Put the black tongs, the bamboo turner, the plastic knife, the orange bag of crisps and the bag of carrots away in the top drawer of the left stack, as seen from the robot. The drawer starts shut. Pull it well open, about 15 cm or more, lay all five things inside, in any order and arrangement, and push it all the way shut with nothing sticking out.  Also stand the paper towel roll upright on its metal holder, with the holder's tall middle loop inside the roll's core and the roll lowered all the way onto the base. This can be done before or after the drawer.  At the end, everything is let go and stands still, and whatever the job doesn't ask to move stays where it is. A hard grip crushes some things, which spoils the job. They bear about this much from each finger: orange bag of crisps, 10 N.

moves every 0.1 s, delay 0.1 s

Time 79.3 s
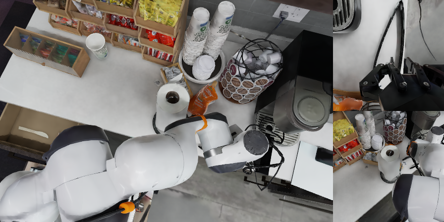C574 R569732268511599497471500404040e464605248

R493524498500504499500
R497524499501503499500
R500524498
R500518498
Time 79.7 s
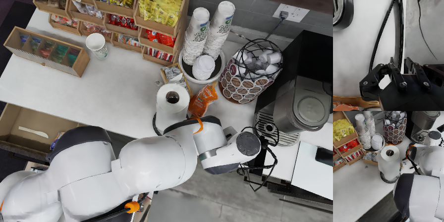C574 R567738267511599496469500405040e466606248

R499511499
R500505500
hold
hold
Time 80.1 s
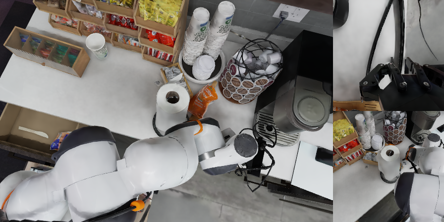C574 R567742267512599496469500405040e467608248

hold
hold
hold
R499500500500501500460
R499500500500500500460
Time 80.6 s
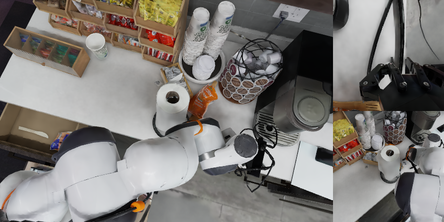C574 R567742267512599496467500405039e467608248

R499500500499500500462
R499500500499500500473
R499500500499500500483
R499500500500500501492
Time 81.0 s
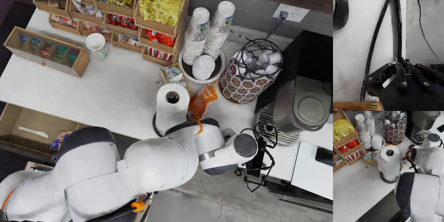C574 R567742267512599496467500406008e467608248

R499500500500500501492
R499500500500500501493
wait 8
R501489499
R503478498
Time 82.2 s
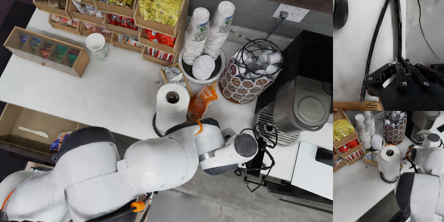C574 R567742267511599496467500406008e467608248

R503459486496500499493
R502442474493500497493
R495428457488499496493
R486422447485500495493
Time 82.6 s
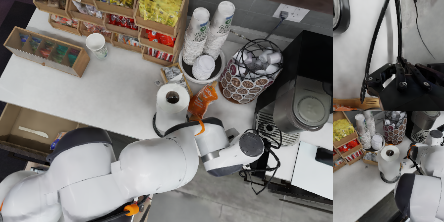C574 R569734263511599492467496406008e464605247

R465424445483499495493
R448429448484499494493
R428439458486498495493
R414446466488497495493
